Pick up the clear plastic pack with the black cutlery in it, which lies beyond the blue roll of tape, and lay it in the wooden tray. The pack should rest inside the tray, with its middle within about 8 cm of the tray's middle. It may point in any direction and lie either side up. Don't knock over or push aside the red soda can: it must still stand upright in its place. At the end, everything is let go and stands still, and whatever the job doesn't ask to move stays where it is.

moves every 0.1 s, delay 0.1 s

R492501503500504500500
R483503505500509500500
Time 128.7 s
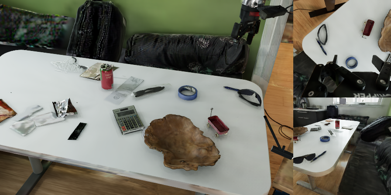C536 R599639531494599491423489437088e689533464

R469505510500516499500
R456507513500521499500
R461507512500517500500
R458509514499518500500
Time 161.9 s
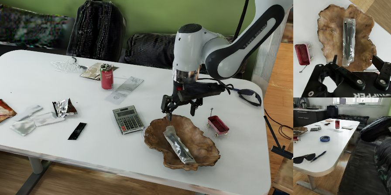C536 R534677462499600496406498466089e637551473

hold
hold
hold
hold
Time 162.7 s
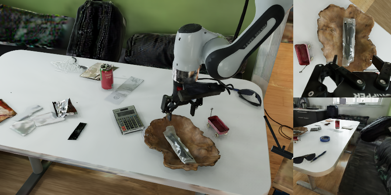C536 R534677462499600496406498466089e637551473

done
